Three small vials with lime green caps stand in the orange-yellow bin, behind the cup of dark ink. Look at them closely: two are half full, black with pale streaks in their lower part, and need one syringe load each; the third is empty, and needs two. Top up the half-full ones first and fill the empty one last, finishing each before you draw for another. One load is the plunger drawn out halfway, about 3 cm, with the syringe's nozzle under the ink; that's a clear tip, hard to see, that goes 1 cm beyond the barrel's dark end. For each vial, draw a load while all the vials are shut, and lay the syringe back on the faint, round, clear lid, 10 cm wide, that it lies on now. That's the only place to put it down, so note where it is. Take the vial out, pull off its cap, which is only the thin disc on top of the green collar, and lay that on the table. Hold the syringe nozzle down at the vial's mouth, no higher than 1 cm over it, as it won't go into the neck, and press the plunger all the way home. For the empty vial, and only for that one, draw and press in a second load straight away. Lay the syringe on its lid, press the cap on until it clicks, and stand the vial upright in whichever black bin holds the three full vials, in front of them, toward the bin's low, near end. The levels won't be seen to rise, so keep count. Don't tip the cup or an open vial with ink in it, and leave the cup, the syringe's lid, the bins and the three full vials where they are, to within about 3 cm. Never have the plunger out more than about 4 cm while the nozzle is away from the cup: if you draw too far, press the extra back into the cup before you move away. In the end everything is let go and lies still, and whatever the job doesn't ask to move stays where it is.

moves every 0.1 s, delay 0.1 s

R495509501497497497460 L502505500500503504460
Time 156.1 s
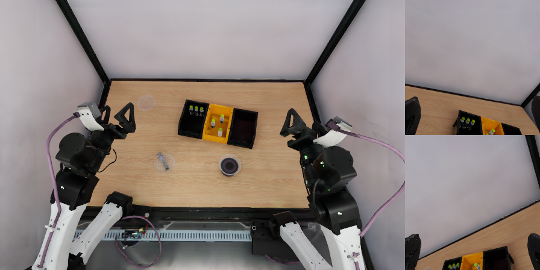C560 R571628340505505600587548494094 L439633352524498597588458477094

R490519501495493494460 L503510499500507507460
R484532502491489491460 L506517498501512512460
R480542502489485488480 L509522497501515516482
R483531501492487490487 L513516494502516513489
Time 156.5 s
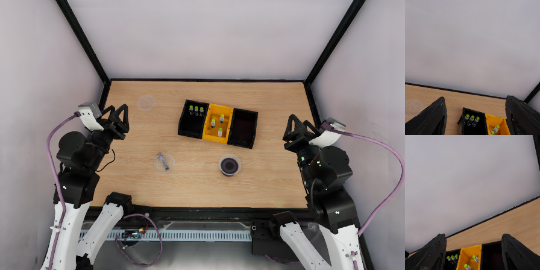C560 R567635341497511599590543498039 L437637353527502596590464475040

R482532501492486489500 L518513491503519514500
R481533501492486488500 L518515490504520515500
R484530501492487489500 L514513491504517514500
R482534501491486487500 L515516491504518515500
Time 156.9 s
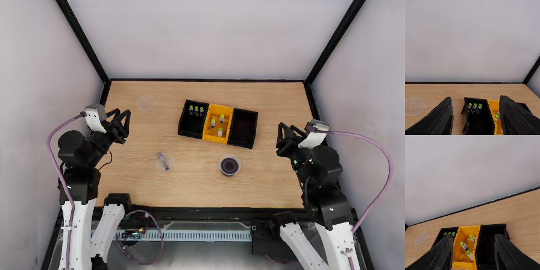C560 R563644341487520597593536505037 L440642353538506592590473465039

R481535501491485487500 L516516490504520516500
R483533502492487488500 L514516492503517514500
R482538503490486487500 L513520493502517515500
R480539503490485487500 L514523494501519517500
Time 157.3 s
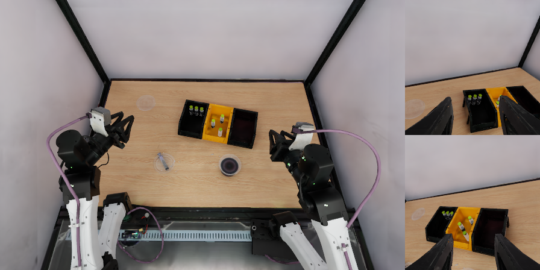C560 R558655342478531592596526514037 L443646351551509585586487450039

R482534502491486489500 L510522495501516514500
R480538501490485488500 L510524495501516515500
R479538501490484487500 L511523493502518516500
R482533501492486489500 L510520492502516514500
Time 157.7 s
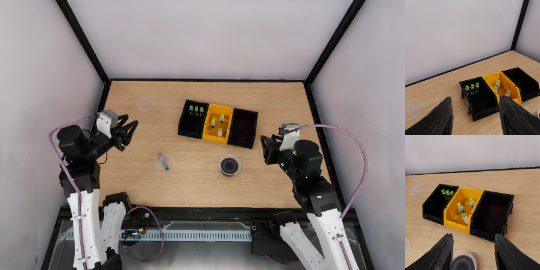C560 R553665342470543585595518525037 L445652351561517578579500439039

R481537501491485488500 L509521493501516514500
R481539501491484487500 L510519492502517515500
R483532500493485489500 L509513491504515513500
R482536500492485488500 L509512490504516514500
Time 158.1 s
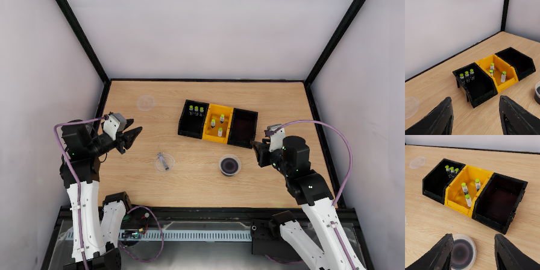C560 R547676343464555575593511536037 L446660351567527569570508429039

R481537500491484488500 L510514489505517515500
R483532499492486490500 L509510489504516513500
R483534499492485489500 L510513490504517514500
R482538499491484488500 L512515488503519514500
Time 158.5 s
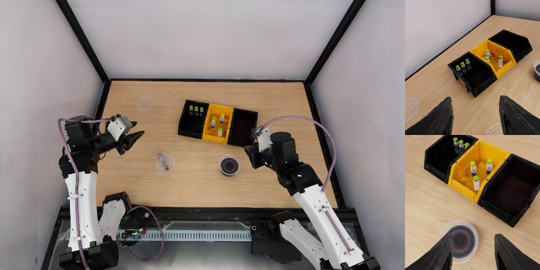C560 R543687344462566564588506546036 L447665351570536561559518421039

R484532498493486490500 L512511488504517512500
R489520498496490493500 L511514488504518514500
R496508497499494497500 L510517489504518516500
R498501498501496499500 L510520489503520519500
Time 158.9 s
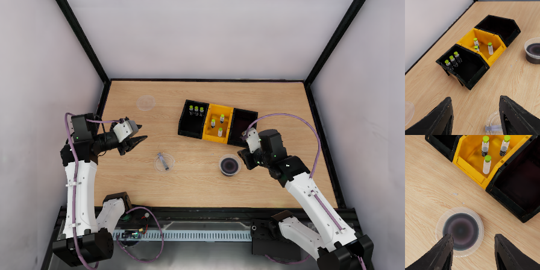C560 R539695344461574556584503555036 L449670350574544551545524414039

R498501498501497499500 L510522489504521520500
R499501498 L508524489503521521500
R499501498 L507525490503520521500
R499501498 L507524489504520521500
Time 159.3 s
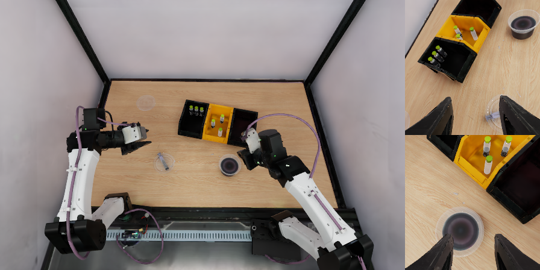C560 R539695344461574555583502556036 L452678349573558536522530407039

L506522490504520521500
L505523491503520521500
R499498500 L504523492503520521500
L504524492503520521500
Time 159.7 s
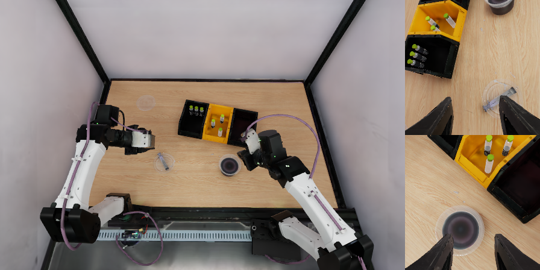C560 R539695344461574555582501557036 L455687348566571523496534406039

L503523492503520521500
L503522493503520521500
L502522494502519521500
L501522494502519521500
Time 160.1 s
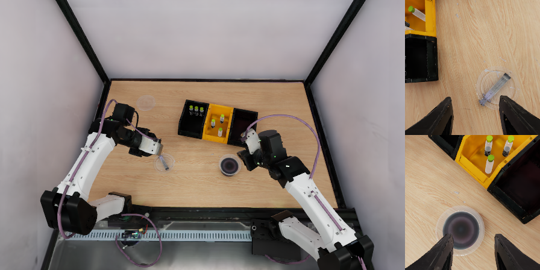C560 R539695344461574555582501557036 L458695346554583512470533410039

L501522494502519521500
L500522495503519521500
L501522496503519521500
L500521497503519520500
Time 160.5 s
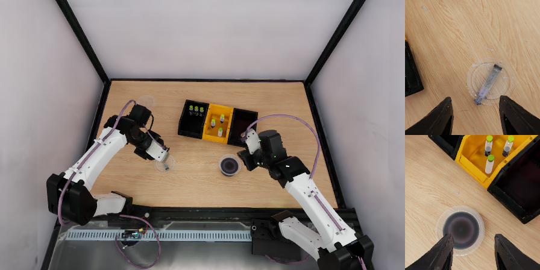C560 R539695344461574555582501557036 L460704344538592503447525419039

L501521499503519520500
L500519500504518519500
L500516500504516517500
L500512501504514514500
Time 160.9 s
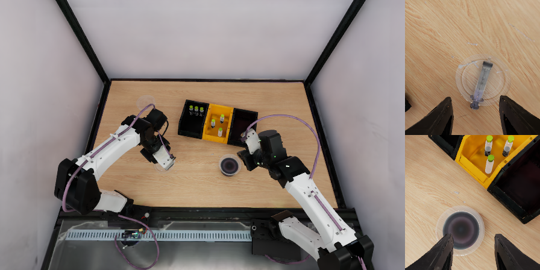C560 R539695344461574555582501557036 L461712343520598498429513431039

L498506501503509510500
L498504501502508509500
L498503500502507508500
L500504499501508508500
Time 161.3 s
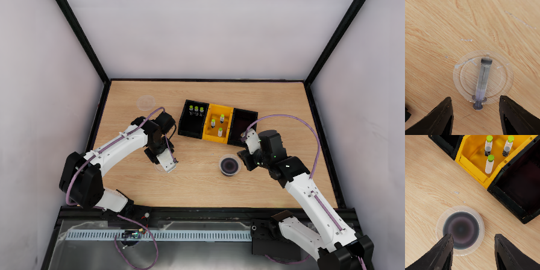C560 R539695344461574555582501557036 L462716344509600500421507439039

L500504499501508508500
L500504499501508508500
L500503499501507507500
L500500500501505504500
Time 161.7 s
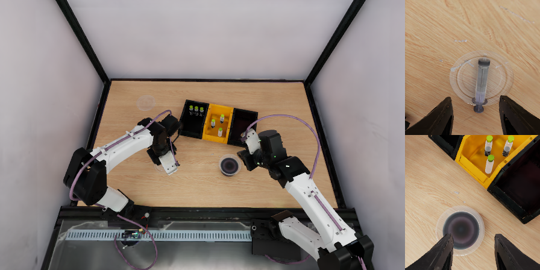C560 R539695344461574555582501557036 L462719344503600500417502444039

L499497500500503503500
L498495500
L498495499
L498495498
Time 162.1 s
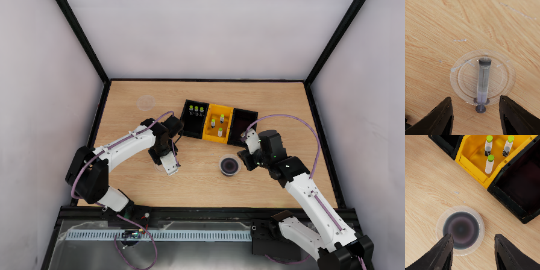C560 R539695344461574555582501557036 L463719344501600501416501445039

L498496497
L498496497
L497498495
L497499495
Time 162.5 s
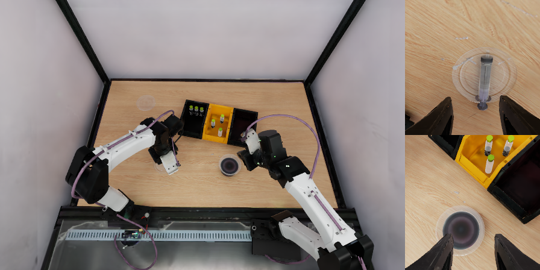C560 R539695344461574555582501557036 L463718345500600501416501446039

L498500496
L499500498
hold
hold
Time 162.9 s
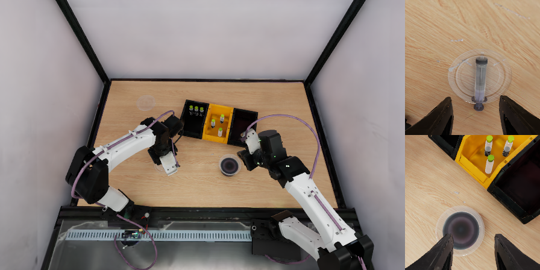C560 R539695344461574555582501557036 L462718344499600500415499447039

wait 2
L497507502
L494515504
L490525506
L487533508
L488528508
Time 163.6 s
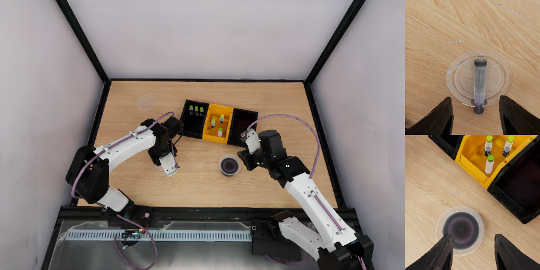C560 R539695344461574555582501557036 L461721343499600499415498448039

L491526510502500498500
L493523509502500498500
L493522508
L494521506
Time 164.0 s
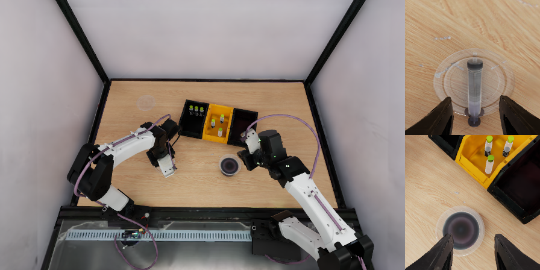C560 R539695344461574555582501557036 L458728345499600499415498448039

L496519505
L496518504
L495514503
L495514503
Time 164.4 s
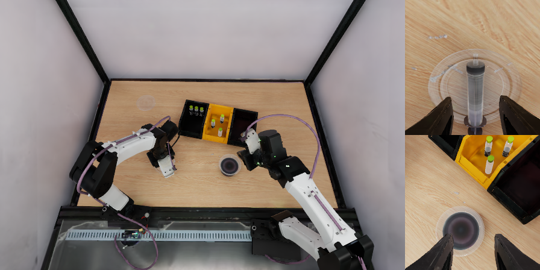C560 R539695344461574555582501557036 L458732346499600499414499449039

L495514502
L496515501
L496516500
L496513500
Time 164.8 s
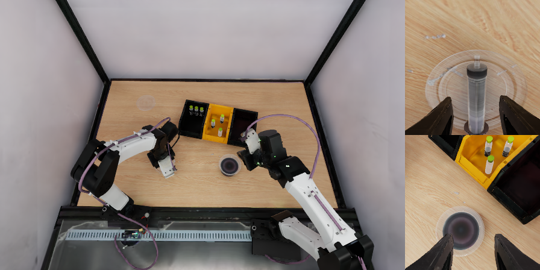C560 R539695344461574555582501557036 L458734346499600500414499449039

L496510500
L496508500
L495507500
L495506500
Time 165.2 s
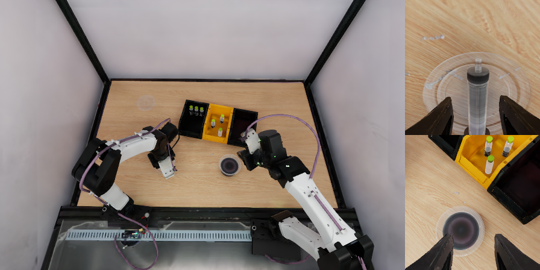C560 R539695344461574555582501557036 L458736346499600500414499449039

L497503500
hold
hold
hold
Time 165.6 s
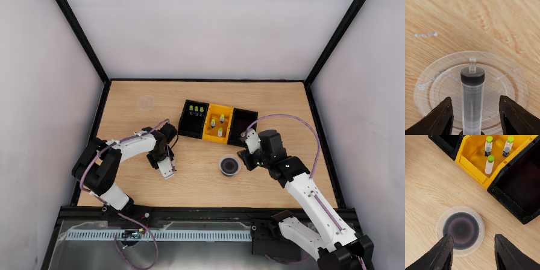C560 R539695344461574555582501557036 L456737346499600500415499447039

hold
L500500499500500500461
L501500499500500500461
L501500500500500499479
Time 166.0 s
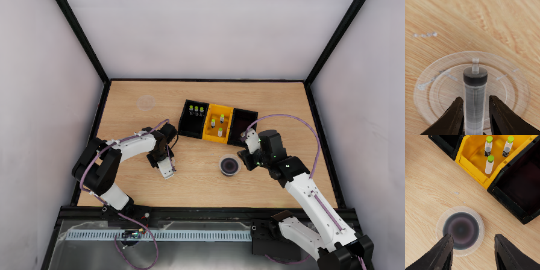C560 R539695344461574555582501557036 L456737346499600500415499447018

L501499500500500500486
L501500500500500500486
L501499500500500500486
L502494502502500498490
L503489504504500497490
L504485505506500496490
L505480507508500495490
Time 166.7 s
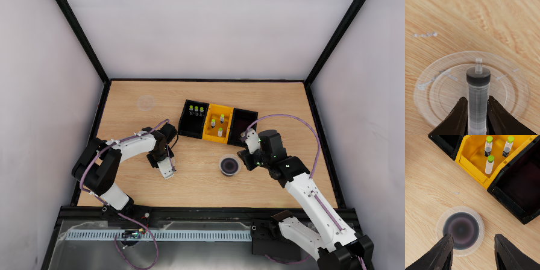C560 R539695344461574555582501557036 L457737347500600501415500447015

L504483506507493495490
L503488504504485496490
L502494502501473497490
L501496501500464496490
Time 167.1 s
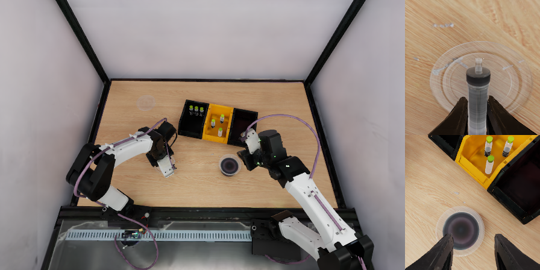C560 R539695344461574555582501557036 L457733348503600506420506440015

L501496501499455496490
L501496501499449495490
L501496501499445495490
L501496501499443495490
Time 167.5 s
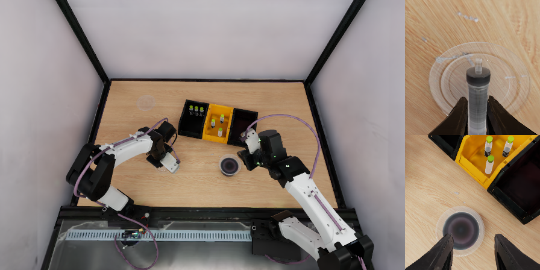C560 R539695344461574555582501557036 L457733348503600506451506413015

L501496501499442495490
L502496501499442495490
L502496502499441495490
L502496502499441495490
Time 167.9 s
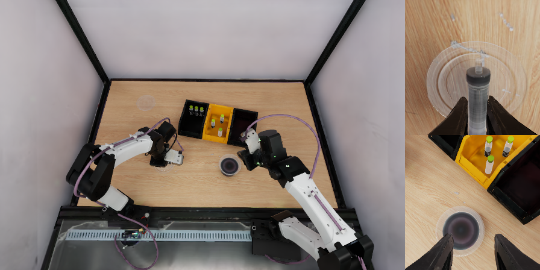C560 R539695344461574555582501557036 L457733348503600505495506400015

L502496502499444495490
L502496502499446495490
L502496502499454496490
L502496502500460496490
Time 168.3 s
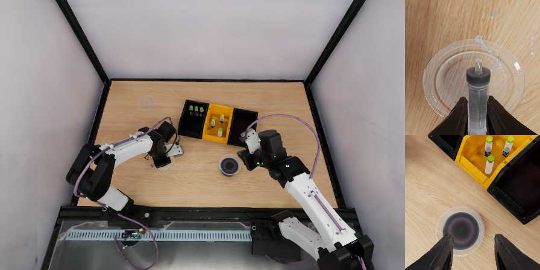C560 R539695344461574555582501557036 L457733348503600505544504410015

L501499501499472498490
L500501500498482499490
L500503499498490500490
L499506498497494501490
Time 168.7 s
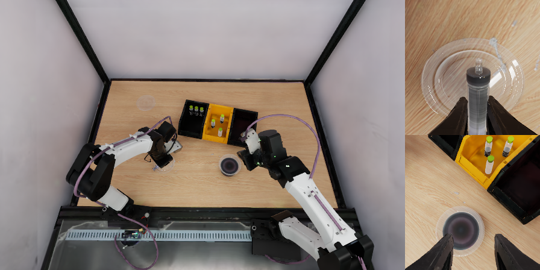C560 R539695344461574555582501557036 L457734348503600505566502425015

L498508497496496502490
L498508497497497502490
L499505498498497501490
L500502499
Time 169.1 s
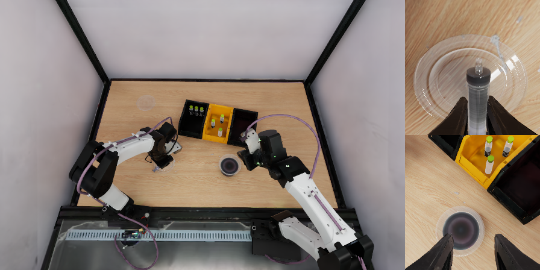C560 R539695344461574555582501557036 L457736347501600502567501426015

hold
hold
L500501501500499500524
L500500501500499500524
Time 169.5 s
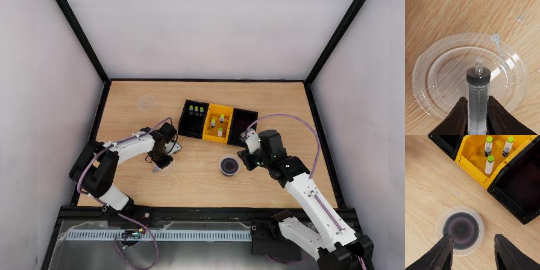C560 R539695344461574555582501557036 L457736347501600501568501427016

L501500501500499500521
hold
hold
hold
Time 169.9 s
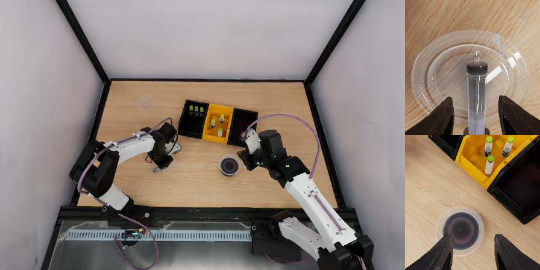C560 R539695344461574555582501557036 L457736347500600501569500427037

L502493503503501498500
L503487505505501497500
L505481507508501495500
L506475509510501494500
L504471507510501493500
L501472504509501493500
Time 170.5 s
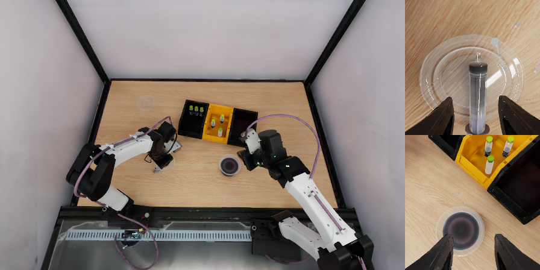C560 R539695344461574555582501557036 L457733348503600506569502428037

L498477499511501490500
L495482495513501486500
L492488491515502483500
L495489495518504481500
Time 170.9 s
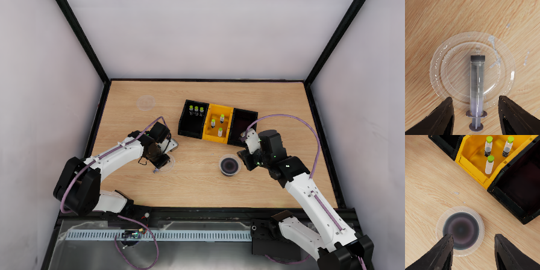C560 R539695344461574555582501557036 L455727345514598516571501429037

L501490502515504485500
L504490505515505486500
L505491506514505486500
L502493503515504486500
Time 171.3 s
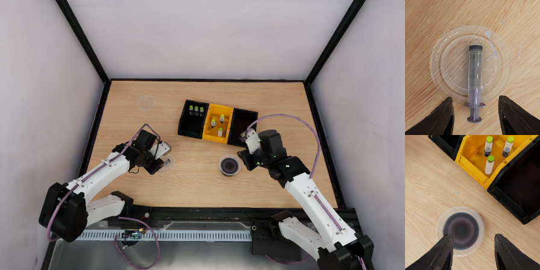C560 R539695344461574555582501557036 L453726343526593525570500429037

L501490502516504486500
L503488503517505485500
L503488503516505485500
L504490504513505489500
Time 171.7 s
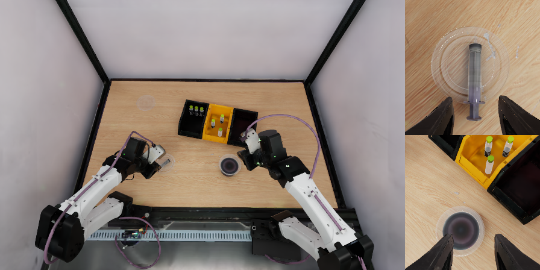C560 R539695344461574555582501557036 L451726341537586535571499429037

L506491505510505493500
L507492507507505496500
L506493507506504497500
L504494506506503498500
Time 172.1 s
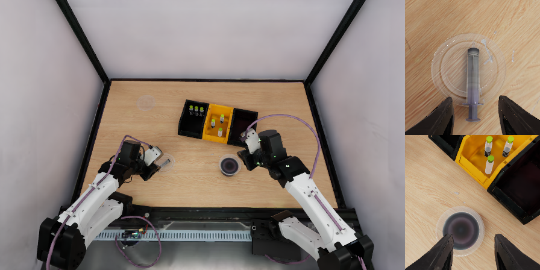C560 R539695344461574555582501557036 L452725341543582539569498428037

L504494506506503498500
L503495505505502499500
L502496504503501499500
L501497503
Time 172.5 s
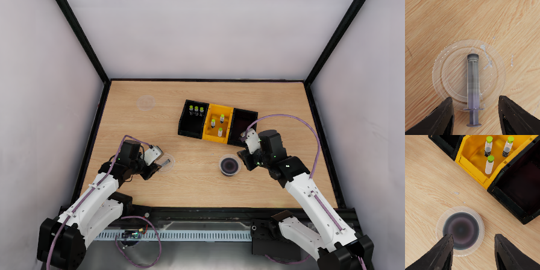C560 R539695344461574555582501557036 L453724342544580541568500427037

hold
hold
hold
hold
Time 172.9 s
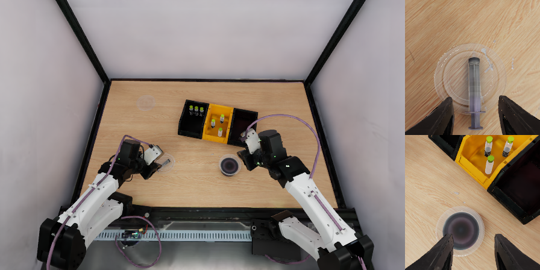C560 R539695344461574555582501557036 L453723343545579541567500426037

L503506503
L506512506
L508519508500498500500
L508522508
L506515507501497500500
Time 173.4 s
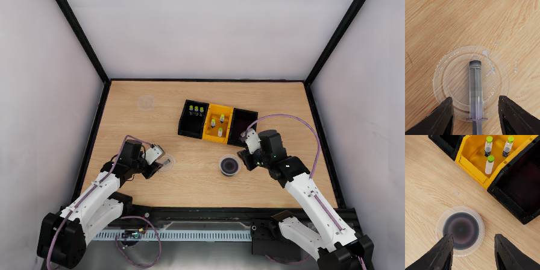C560 R539695344461574555582501557036 L454727344545579541567499426037

L505510509503497500500
L504507510503497500500
L503511507
L501509504
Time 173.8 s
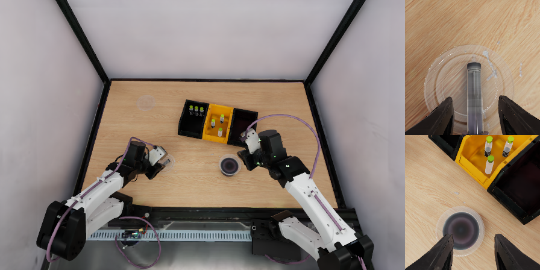C560 R539695344461574555582501557036 L456732345545579541568499427037

L501508503
L501508502
L500511501
L500512500
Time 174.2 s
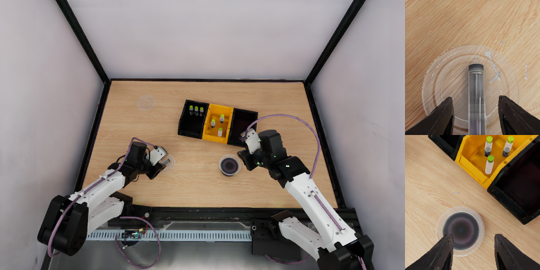C560 R539695344461574555582501557036 L456734346546579542568499427037

L500509501
L500505502
L500503501
L500503500
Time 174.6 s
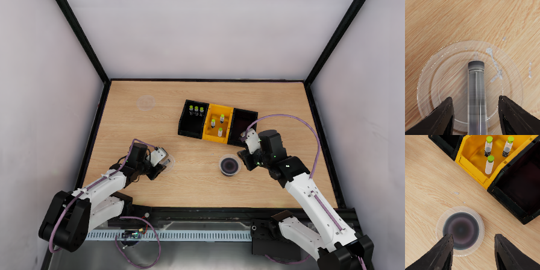C560 R539695344461574555582501557036 L456735346546578542568499427037

L500503499
L499504499
L499503499
L498503500
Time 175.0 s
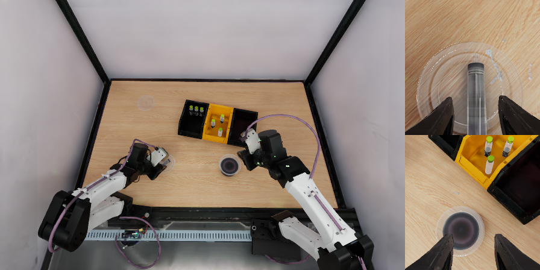C560 R539695344461574555582501557036 L456735346545579542569500427037

hold
hold
hold
hold
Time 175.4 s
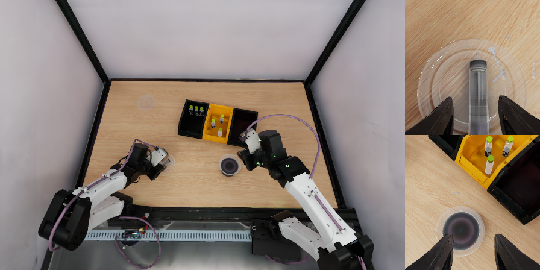C560 R539695344461574555582501557036 L456736346544579543569500428037

hold
L501500500500500500462
L501500500500500500462
L501500500500500500480
L500500500500500500486
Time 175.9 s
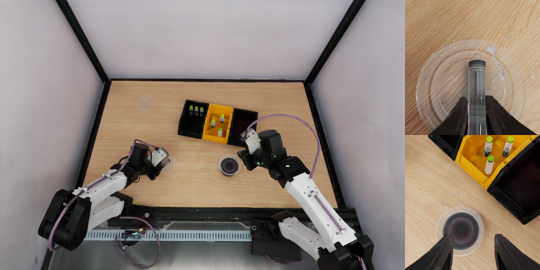C560 R539695344461574555582501557036 L456736346544579542569500428015

L500500500500500500486
L500500500500500500486
L500492500
L500485500
L500472500
L501459501
L501449502497497500490
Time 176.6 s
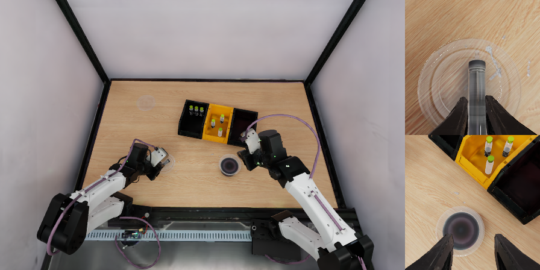C560 R539695344461574555582501557036 L456733346544579543569500428015

L499449499492493501490
L497461494488492502490
L496464490482488502490
L495466488478485502490
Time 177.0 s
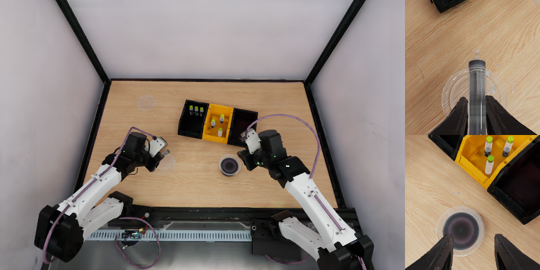C560 R539695344461574555582501557036 L457717349543579544573498431015

L504468489475483502490
L511471489475481502490
L522485486474480503490
L529494485474478503490
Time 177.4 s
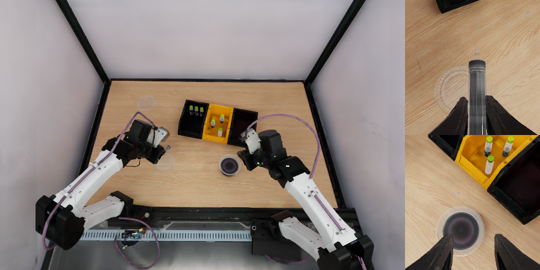C560 R539695344461574555582501557036 L461706348538587533581487443015

L533498487475477503490
L535498491476475503490
L522495495483480502490
L524494496484480502490
